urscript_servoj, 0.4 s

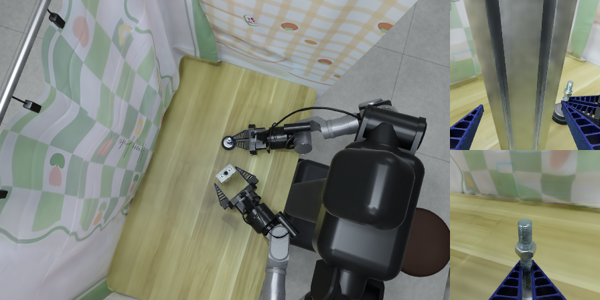R joints 7 -24 30 -91 -45 -15 -119, 395 -134 55, 92 34 -18, 34 -94 0, 11. L joints -24 47 -74 -117 -63 46 -9, 363 9 156, 82 -54 -17, -55 -84 0, 94. Camera 346 81 1423, 4 -13 -99, -95 -30 0
servoj([0.1261, -0.4227, 0.5300, -1.5952, -0.7789, -0.2540, -2.0777]) # right
rq_move(227) # right
servoj([-0.4179, 0.8220, -1.2975, -2.0437, -1.0928, 0.8090, -0.1568]) # left
rq_move(22) # left

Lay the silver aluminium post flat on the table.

servoj([0.1234, -0.4237, 0.5331, -1.5923, -0.7775, -0.2619, -2.0753]) # right
rq_move(106) # right
servoj([-0.4134, 0.8188, -1.2952, -2.0431, -1.0973, 0.8096, -0.1629]) # left
rq_move(202) # left
